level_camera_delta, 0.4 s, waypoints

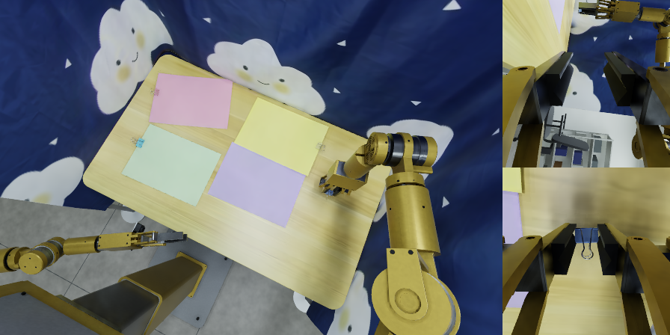R 268 833 129, 7 100 -6, 95 -8 -30, 22. L -209 797 -18, 100 0 8, -2 -99 15, 32. Camera 893, 1 97 24, 100 -1 0

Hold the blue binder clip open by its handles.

R475463501500499500495 L499502499501500500502
